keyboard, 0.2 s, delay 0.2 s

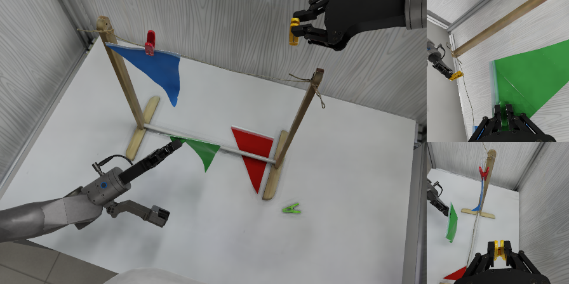R 129 369 353, -80 53 29, 15 -28 95, 15. L -75 627 269, 84 -25 48, -3 86 51, 9. Camera 897, 0 92 40, 100 0 0

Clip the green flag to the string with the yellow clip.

R> a6 f1 w1 k1 e1 j1 x4 L> d1 r9 w7 e1 l1 x9
